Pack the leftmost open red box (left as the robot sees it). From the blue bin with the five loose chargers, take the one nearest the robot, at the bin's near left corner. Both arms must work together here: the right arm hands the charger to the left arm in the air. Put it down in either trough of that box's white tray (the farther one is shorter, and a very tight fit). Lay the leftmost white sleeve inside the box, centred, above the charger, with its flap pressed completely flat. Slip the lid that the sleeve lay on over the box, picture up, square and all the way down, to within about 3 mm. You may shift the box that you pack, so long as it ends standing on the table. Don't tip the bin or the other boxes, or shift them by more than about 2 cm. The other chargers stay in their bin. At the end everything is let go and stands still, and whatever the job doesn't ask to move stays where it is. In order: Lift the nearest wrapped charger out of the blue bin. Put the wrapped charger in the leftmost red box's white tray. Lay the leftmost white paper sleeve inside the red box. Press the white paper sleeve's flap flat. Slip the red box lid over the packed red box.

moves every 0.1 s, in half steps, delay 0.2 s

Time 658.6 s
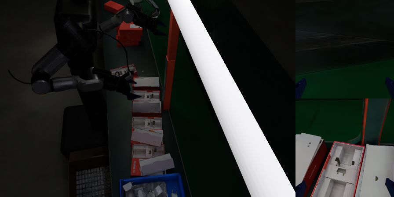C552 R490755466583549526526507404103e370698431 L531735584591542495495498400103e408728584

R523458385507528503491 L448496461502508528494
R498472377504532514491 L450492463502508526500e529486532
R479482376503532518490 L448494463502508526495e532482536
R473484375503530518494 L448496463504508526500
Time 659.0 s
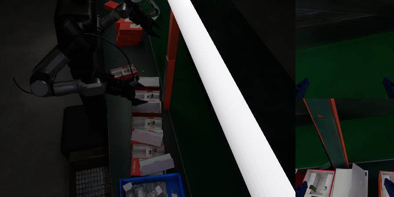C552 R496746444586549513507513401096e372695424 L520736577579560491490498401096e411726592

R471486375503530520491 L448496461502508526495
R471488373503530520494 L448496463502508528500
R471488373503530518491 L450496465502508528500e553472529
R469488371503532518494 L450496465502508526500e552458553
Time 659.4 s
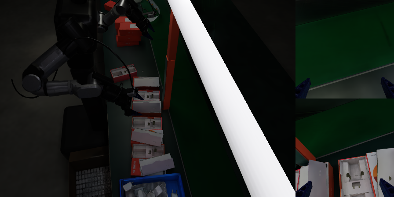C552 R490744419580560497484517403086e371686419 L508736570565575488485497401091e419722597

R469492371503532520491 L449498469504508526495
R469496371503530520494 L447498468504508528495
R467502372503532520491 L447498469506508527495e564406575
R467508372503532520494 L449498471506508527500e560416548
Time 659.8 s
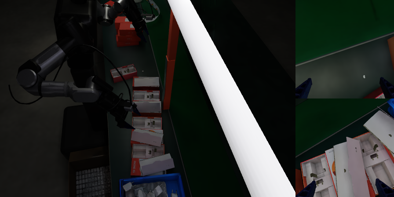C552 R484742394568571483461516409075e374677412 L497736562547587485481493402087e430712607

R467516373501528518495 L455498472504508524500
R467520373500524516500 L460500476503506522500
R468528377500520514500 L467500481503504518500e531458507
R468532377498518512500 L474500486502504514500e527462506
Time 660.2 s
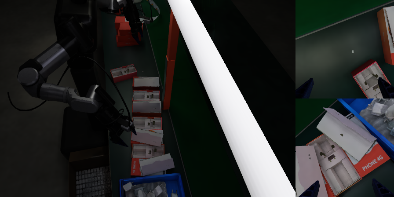C552 R477746369554580472442511419069e381671405 L486736556530594485478492403085e440698615

R466540384498516510500 L482500490501504510495
R467544386498516510500 L489500494501502508495
R471544401498514510500 L495500497e510470511
R475538417499512508500 Le507460519
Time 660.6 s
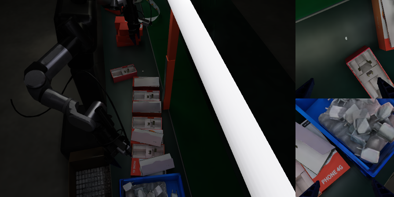C552 R470753345543583465433504426068e389672401 L482735554522597486476491403081e444692616

R484526444501510506500 L501500504
R490516461499508504500
R498508484 Le503478510
R499504494 Le503478510
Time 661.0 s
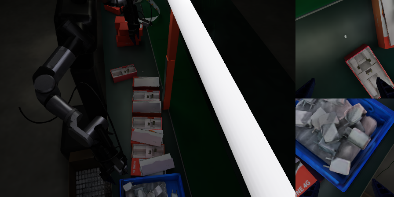C552 R467759333537585462428500431068e396674398 L482736554521597486476491403080e445688618

hold
hold
hold
hold
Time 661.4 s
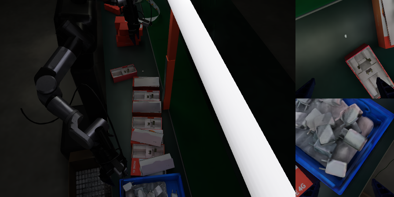C552 R466759332536585462428500431068e397674398 L482736554521597486476491403080e445686618

hold
hold
hold
hold
R493514495504514501500
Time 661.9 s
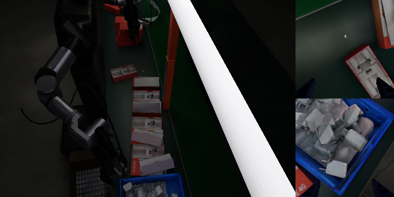C552 R467759332536585462428500431068e398675398 L482736554521597486476491403080e445686619

R486526490507528503500
R480544485511546504500
R475554480513558506500
R475556480513558506500
R477552479513554506500
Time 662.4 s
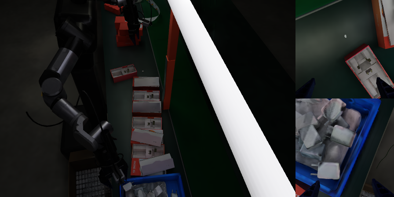C552 R463767329522588459410501456068e405678397 L482736554521597486476491403080e445686619

R482542485511544504500
R488530490507534503500
R493528493505518503500
R495532493502506502500
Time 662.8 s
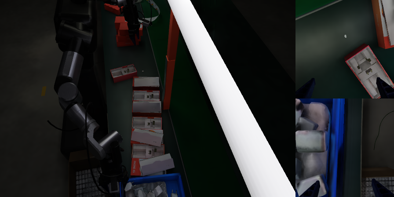C552 R459776325506592460401500487068e418684398 L482736554521597486476491403080e445686619

R494532501
R493528507
R496516517
R496506527
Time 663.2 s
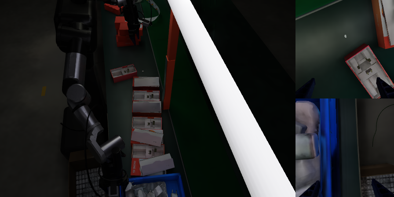C552 R458781325504592461401500489068e423687399 L482736554521597486476491403080e445686619

R495502531
R495502531
R498502529
R502502526
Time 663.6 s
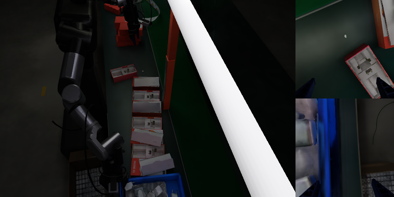C552 R458782330504592461401500489068e418687399 L482736554521597486476491403080e445686619

R507502517
R510502513
R505482507
R503462506
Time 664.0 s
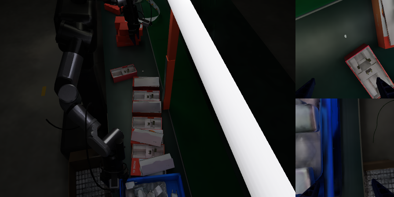C552 R459782333504592461401500489068e415686398 L482736554521597486476491403080e445686619

R529464502497500505500
R557482506493500509500
R578496509491500509500
R576504507492500511500
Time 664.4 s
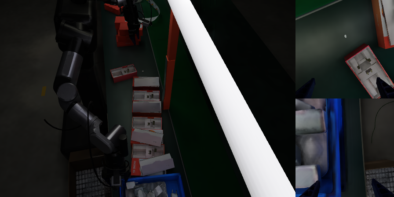C552 R465776334501591459401496489068e419685398 L482736554521597486476491403080e445686619

R557504506493500509500
R537504507
R513504504
R503502504
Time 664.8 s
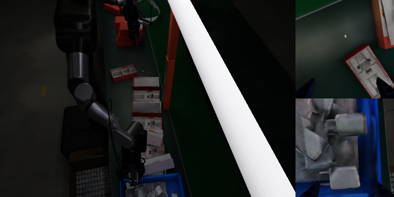C552 R476776334496589454401490489068e432687400 L482736554521597486476491403080e445686619

R496502501
hold
hold
hold
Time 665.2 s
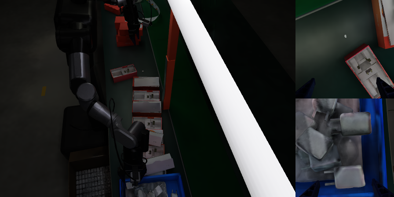C552 R477777335496589454401490489068e434688401 L482736554521597486476491403080e445686619

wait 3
R501516496500496500500
R504530489498492500500
R503530491
R503522493
R503520495
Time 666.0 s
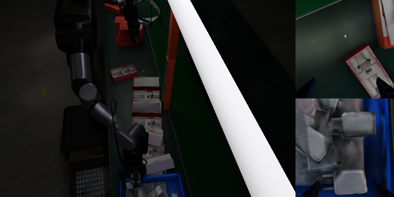C552 R477781333497588453402489486068e436690403 L482736554521597486476491403080e445686619

R502520498
R500510498500500500471
R500504502502500500471
R500502502502500500481
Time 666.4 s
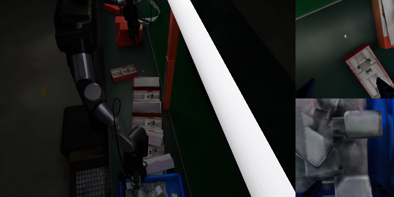C552 R477784332497588453402490486059e440691405 L482736554521597486476491403080e445686619

R500502502502500500481
R500502502500500500481
hold
hold
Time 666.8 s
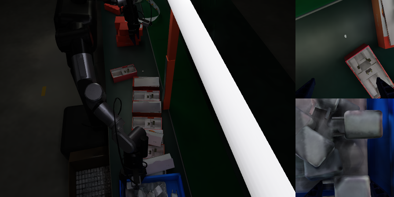C552 R477784332497588453402489486059e440691405 L482736554521597486476491403080e445686619

hold
hold
R500476500
R500450500
R503430495500502498490 Le504468512
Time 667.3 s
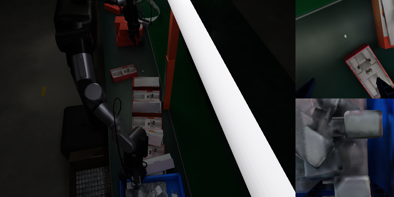C552 R477783333497589454402489486059e438690404 L482736554521597486476491403080e445685619

R504424497 Le504458516
R496404511507516495490 L503500504
R487388524515532490490
R490382540514538486490
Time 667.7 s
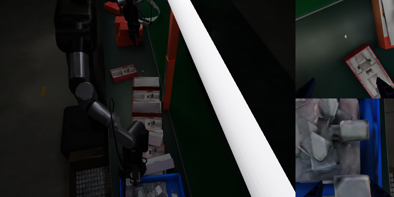C552 R476769335495590458401491491059e431683399 L482736554521597486476491403080e446681620

R488390558514540488490 Le504458512
R495414586519526493490 Le504454514
R501434605521512495490 L501500504
R506460618522502499490
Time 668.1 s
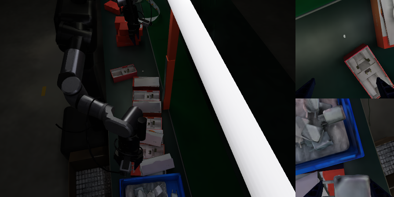C552 R474748348493596472402498517059e423674395 L482735554521597486476491403080e446678621

R508474624522498501490
R511484628520496501490e487482496
R511490626518496499490e491474495 Le503472506
R508492622516494502490 Le503472506
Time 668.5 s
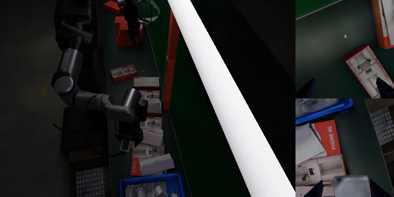C552 R475742375493599489402495518059e419673394 L482736554521597486476491403080e446676622

R509494626519496503490
R511494628518496501490 L497500490498502502500
R509494628518496501490e514476496 L493498483495504505500
R509494630520494501490e519466495 L492496473493508509489
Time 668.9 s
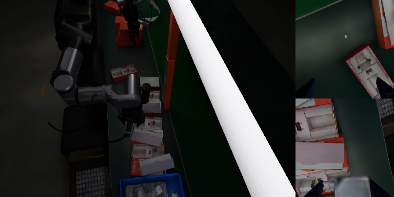C552 R477742401492600503402491516059e419670394 L482736553520597485476490403080e447674622

R506494624518494501490 L493496465492510511489
R507496626518496501490 L492496459490512512486
R509496628518496501490 L490494457488512512491
R507500630520496501490 L490494457488510512488
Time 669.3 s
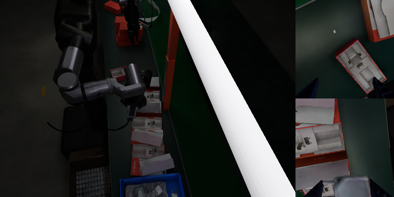C552 R478741428490598518401488512059e423669394 L479735547511597479470483406067e449675619

R505502631520496499490 L492494461490510512492
R503504631521502495490e522526509 L495496466489510510490
R501504631525508490490e503536510 L498496470491508507494
R499506630524512486490 L496496476493504507493
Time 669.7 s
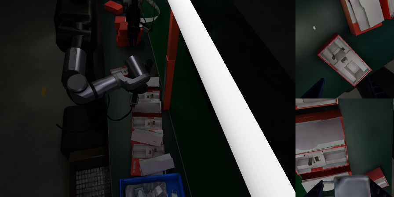C552 R479741455491594533401487510059e429674396 L476734539501596471464473411054e452677616

R497508630526514486490 L497496478495504507500
R493510632526514486490 L500498486
R491512631527514488490 L501498490498502502500
R491510633527512488490
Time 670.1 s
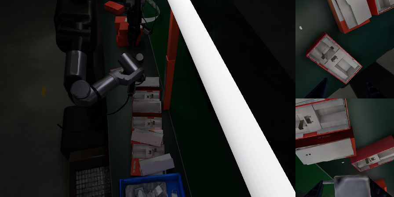C552 R479743481504587550402493519059e428686399 L475734534495594467463468413048e453679614

R491510633526512486490
R489508633528512486490
R488510633528514488490
R489510615525514492490
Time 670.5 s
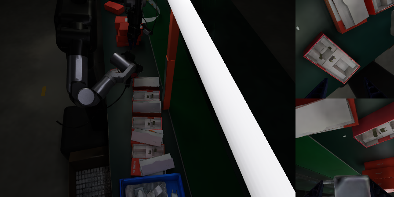C552 R479746508518575564404499528059e423702409 L475734534494594467462467414048e454679613

R488508599521510493490
R496508565513508494490
R494506543508504497490e470528543
R500504516
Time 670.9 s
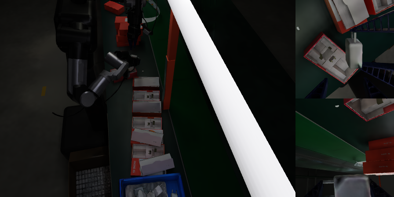C552 R477747529528563573407500535059e416716422 L475734534495594467462467413048e454678613

R500504502
R503504495
R503502495
R503502495
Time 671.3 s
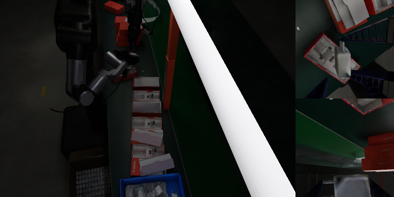C552 R477748531528562574407500536059e414718427 L475734534495594467462467413048e454678613

R501502496
R502500498
hold
hold
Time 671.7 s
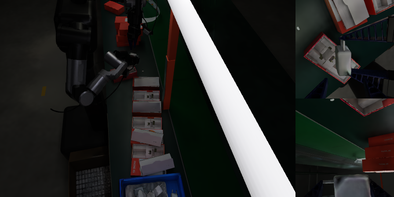C552 R477748531529562573407500536059e414718426 L475734534495594467462467413048e454678613

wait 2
L499518496
L497536492
L492548489
L492548487
L495538491
